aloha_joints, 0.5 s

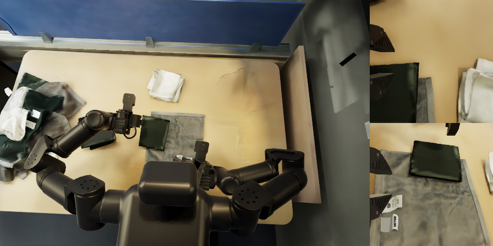R joints -53 -58 107 -160 -101 -23 -73, 200 -25 110, 33 43 -84, 1 -89 -46, 34. L joints -38 59 -43 -123 143 46 88, 383 190 92, 24 -1 -97, -11 -99 -1, 37. Camera 50 -42 1193, 30 0 -96, 4 -100 1
[-0.663, 1.028, -0.751, -2.142, 2.495, 0.796, 1.544, 0.35, -0.916, -1.007, 1.866, -2.797, -1.762, -0.407, -1.272, 0.32]

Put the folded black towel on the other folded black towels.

[-0.672, 1.037, -0.770, -2.145, 2.486, 0.780, 1.529, 0.34, -0.917, -1.017, 1.869, -2.801, -1.760, -0.405, -1.269, 0.32]
